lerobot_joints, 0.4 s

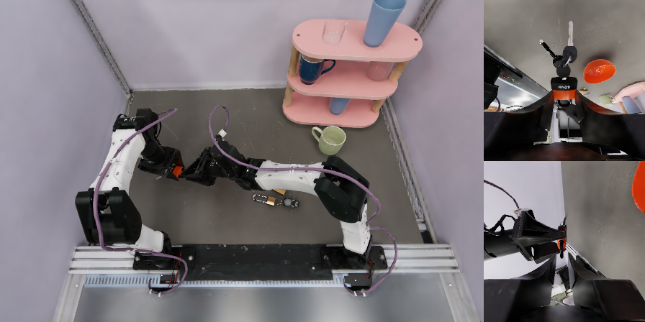R joints 61 112 77 10 -5 83, 232 219 170, 35 84 -42, -10 -41 -90, 26. L joints 1 85 73 -76 7 -68, 246 261 157, 3 -11 -99, 94 -34 6, 42. Camera -162 18 949, 49 3 -87, 0 -100 -4
{"right_j1.pos": 61.2, "right_j2.pos": 112.4, "right_j3.pos": 77.4, "right_j4.pos": 10.2, "right_j5.pos": -5.2, "right_j6.pos": 82.5, "right_grip.pos": 28, "left_j1.pos": 1.5, "left_j2.pos": 84.6, "left_j3.pos": 73.0, "left_j4.pos": -76.3, "left_j5.pos": 6.5, "left_j6.pos": -68.4, "left_grip.pos": 46}

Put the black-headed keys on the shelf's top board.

{"right_j1.pos": 51.9, "right_j2.pos": 107.8, "right_j3.pos": 74.5, "right_j4.pos": 7.2, "right_j5.pos": -20.3, "right_j6.pos": 79.5, "right_grip.pos": 29, "left_j1.pos": 0.1, "left_j2.pos": 84.8, "left_j3.pos": 73.4, "left_j4.pos": -76.7, "left_j5.pos": 7.1, "left_j6.pos": -65.1, "left_grip.pos": 0}
